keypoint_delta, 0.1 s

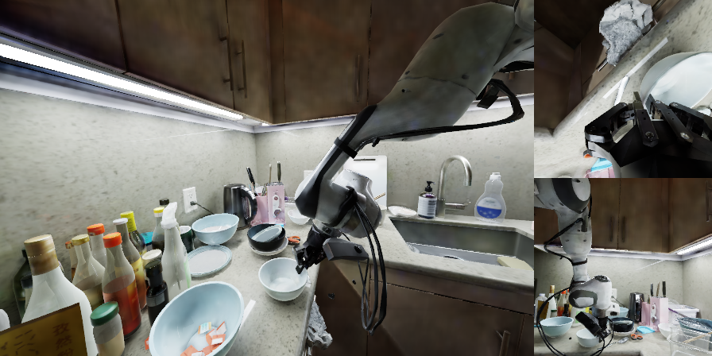R 94 376 492, -40 90 17, -86 -31 -40, 15. Camera 572, -1 15 99, 100 5 0

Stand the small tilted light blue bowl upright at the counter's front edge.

R501495499515507504487497491
